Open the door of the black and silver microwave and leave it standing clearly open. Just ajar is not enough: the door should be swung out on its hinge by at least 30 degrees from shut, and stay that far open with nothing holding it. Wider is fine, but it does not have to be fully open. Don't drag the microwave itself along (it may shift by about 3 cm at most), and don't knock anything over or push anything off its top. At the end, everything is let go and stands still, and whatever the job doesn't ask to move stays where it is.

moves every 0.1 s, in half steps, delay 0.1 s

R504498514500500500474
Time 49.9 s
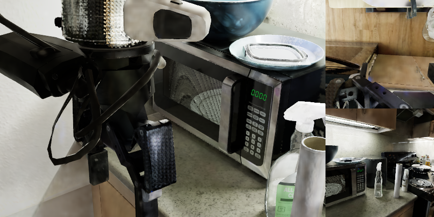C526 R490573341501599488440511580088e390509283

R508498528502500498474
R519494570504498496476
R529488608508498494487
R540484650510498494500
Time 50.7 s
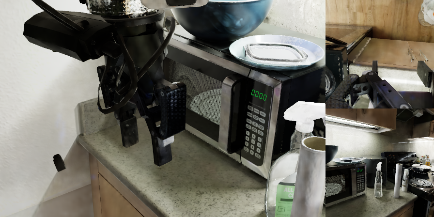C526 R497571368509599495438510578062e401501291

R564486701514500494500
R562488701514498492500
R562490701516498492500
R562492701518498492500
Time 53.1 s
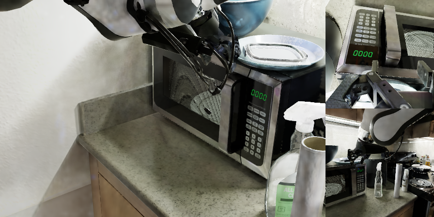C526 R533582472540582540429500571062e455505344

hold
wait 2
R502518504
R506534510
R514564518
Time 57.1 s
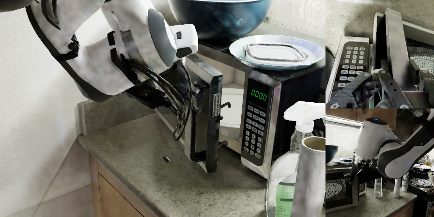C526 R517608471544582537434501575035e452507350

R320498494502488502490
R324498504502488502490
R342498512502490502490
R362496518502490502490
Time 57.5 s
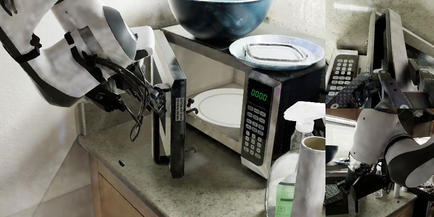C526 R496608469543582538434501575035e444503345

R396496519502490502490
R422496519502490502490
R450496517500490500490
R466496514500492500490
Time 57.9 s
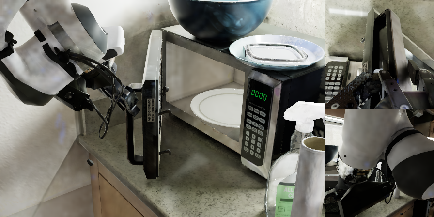C526 R483608470542582538433500575034e440501344

R474496512500492500490
R476496512500492500490
R476496512500492500490
R476496512500492500490
R476496512500492500490
R476496512500492500490
R474496504500490500521
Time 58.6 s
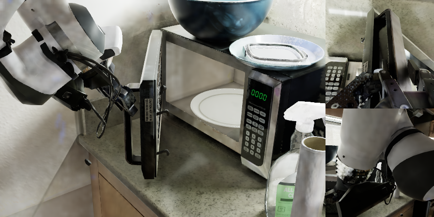C526 R482608470542582538433500574034e440501344

R474496498500490500521
R472494476500488500521
R475494452500488500515
R483486414500486500505
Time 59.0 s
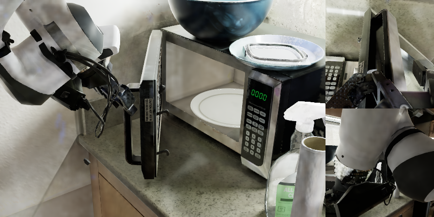C526 R480607471541582540432499573052e440501343

R489478384498486500500
R498464362498484498500
R502454352498484498500
R504452358498486500500
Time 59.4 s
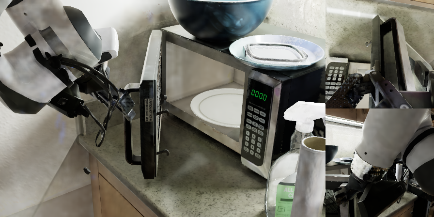C526 R480605460540582542428499570055e438498335

R502452368498486502500
R497464394498488502500
R493474416498490500500
R489488442498492500500
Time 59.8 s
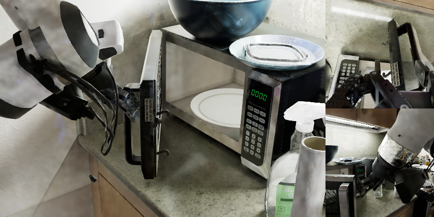C526 R483598446538582543425500567055e433494321

R488498460498494502500
R488502472498494502500
R490504478
R490504480
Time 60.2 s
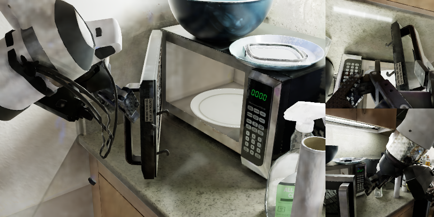C526 R483597442538581544425500566055e431493316

R490504482
R492502482
R494500486
R498498492
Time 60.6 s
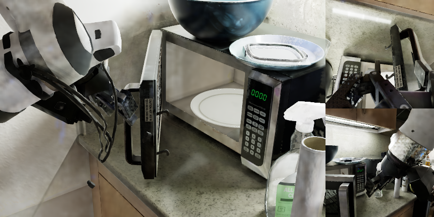C526 R482597441537582544424500565055e431493315

hold
hold
R504502502
R504502504
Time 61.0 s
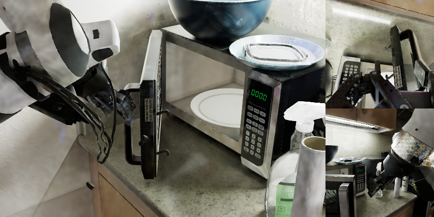C526 R481597439536582544423500564055e430493313

R504502504
R502502504
R502502504
R500502504
R500502504
R500502504
R500502504
R500502504
hold
hold
R502498504
R502498504
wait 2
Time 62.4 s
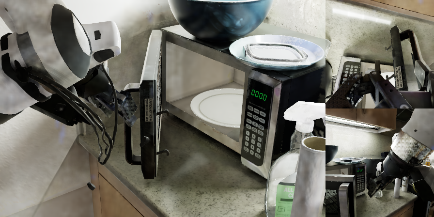C526 R481597440536582544423500564055e431493314

hold
hold
hold
hold
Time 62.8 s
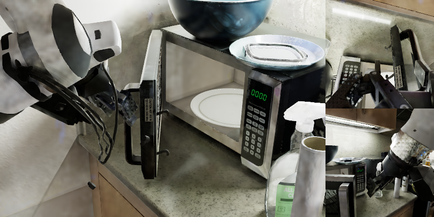C526 R481597440536582544423500564055e431493314

hold
hold
hold
hold
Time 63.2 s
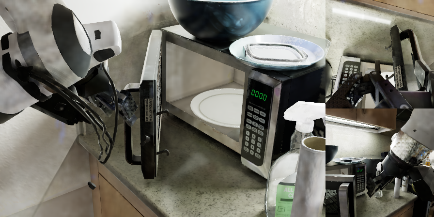C526 R481597440536582544423500564055e431493314

hold
hold
hold
hold
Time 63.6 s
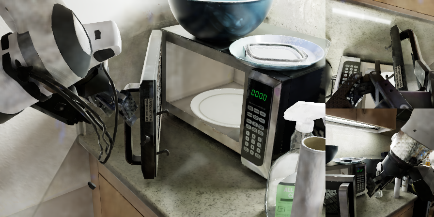C526 R481597440536582544423500564055e431493314

done
